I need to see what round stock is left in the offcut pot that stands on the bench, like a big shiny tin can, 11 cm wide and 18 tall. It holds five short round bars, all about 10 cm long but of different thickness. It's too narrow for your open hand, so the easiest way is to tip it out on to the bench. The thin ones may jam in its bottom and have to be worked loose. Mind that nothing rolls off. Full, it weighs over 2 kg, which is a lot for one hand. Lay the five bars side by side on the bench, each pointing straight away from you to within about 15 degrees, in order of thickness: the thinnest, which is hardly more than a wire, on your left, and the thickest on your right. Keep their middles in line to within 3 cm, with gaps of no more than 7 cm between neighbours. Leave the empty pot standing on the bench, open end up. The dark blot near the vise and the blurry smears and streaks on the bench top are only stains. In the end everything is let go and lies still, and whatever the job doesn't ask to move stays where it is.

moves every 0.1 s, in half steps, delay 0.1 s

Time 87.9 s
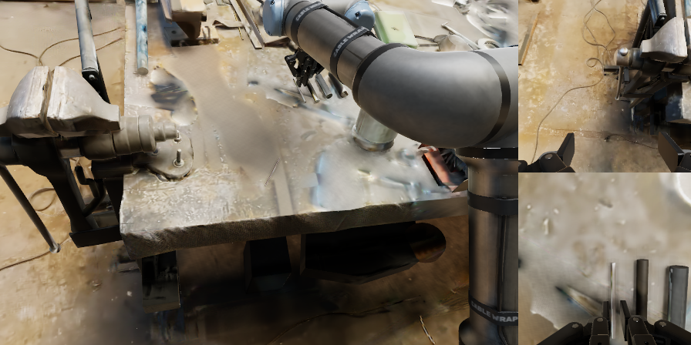C554 R555667447500600499596500529016 L391586292489589545595496530087

R500464500
R500478500
R500488500
R500494500
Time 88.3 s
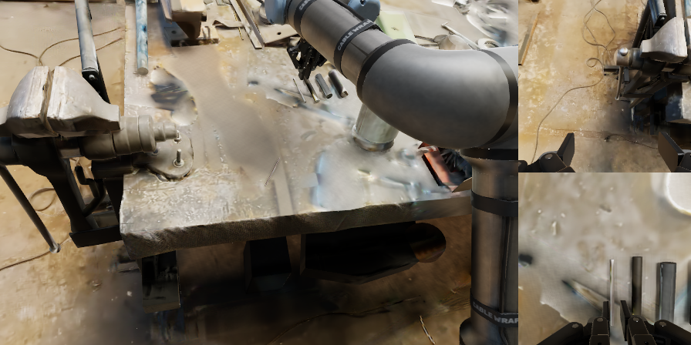C554 R555662447500600500596500529016 L391586292489589545595496530087

hold
R500504500
R500506500
R500506500
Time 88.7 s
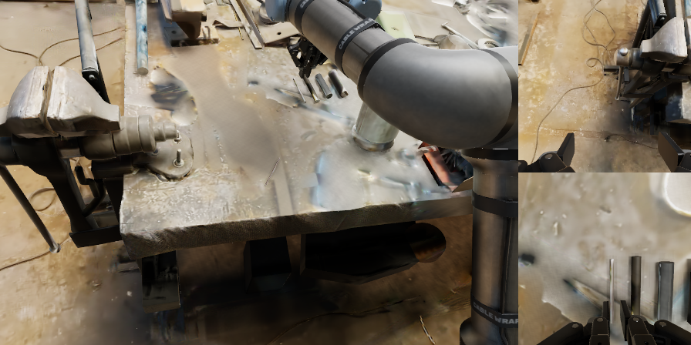C554 R555661447500600500596500529016 L391586292489589545595496530087

R500506500
R500506500
R500504500
hold
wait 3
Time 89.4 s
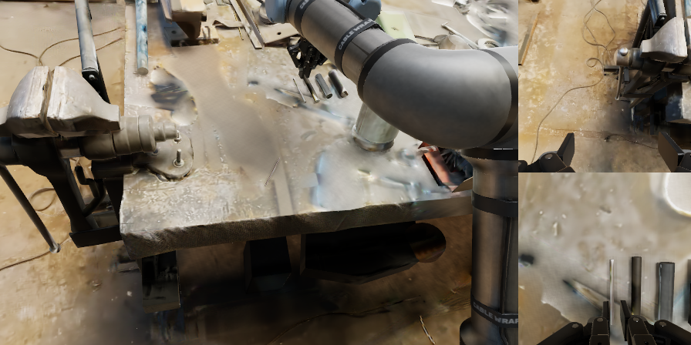C554 R555662447500600500596500529016 L391586292489589545595496530087

hold
R496500494
R483500478500506500500
R465500457500514500500
R445500427502524501500
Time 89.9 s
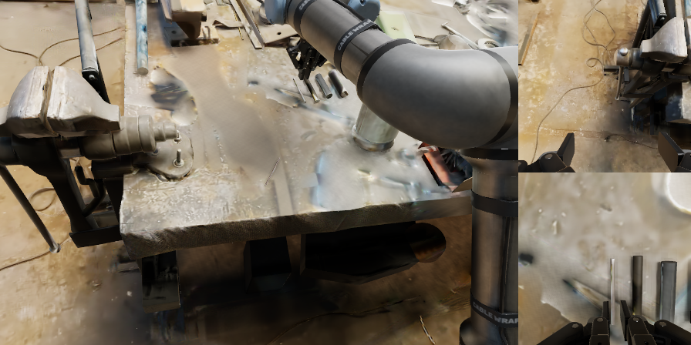C554 R554663446501600499596500528016 L391586292489589545595496530087

R427500395502534501500
R416504362502542501500
R411508332502550501500
R412514307502554501500
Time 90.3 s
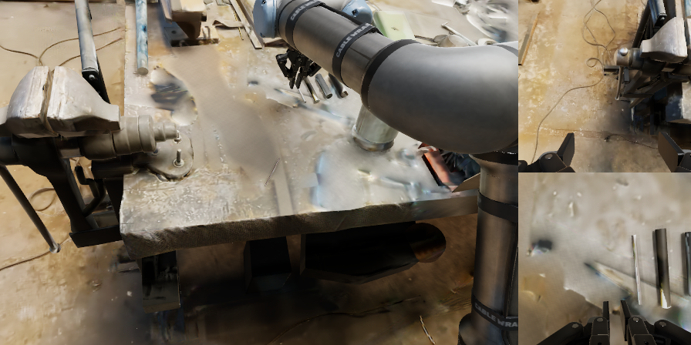C554 R545664432501600499599500514016 L391586292489589545595496530087

R420520287502558501500
R433524274502560501500
R448530270500560500500
R465532274500558500500
